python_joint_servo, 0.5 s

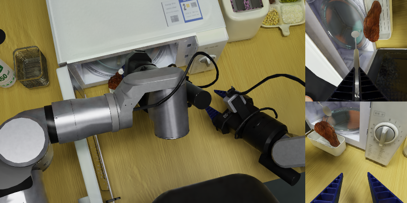R joints -47 -77 97 -119 55 39 35, 374 -194 102, 76 44 -47, 50 -87 0, 49. L joints -98 28 -81 -95 55 94 102, 465 22 239, 55 18 -81, -81 32 -49, 9. Camera 144 34 1124, 25 -7 -97, -25 -97 0
right.servo_j([-0.823, -1.340, 1.695, -2.071, 0.957, 0.686, 0.618])
right.gripper.move(0.049)
left.servo_j([-1.719, 0.497, -1.419, -1.658, 0.962, 1.632, 1.786])
left.gripper.move(0.009)

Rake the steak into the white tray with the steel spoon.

right.gripper.move(0.050)
left.servo_j([-1.693, 0.414, -1.320, -1.554, 1.027, 1.716, 1.473])
left.gripper.move(0.000)
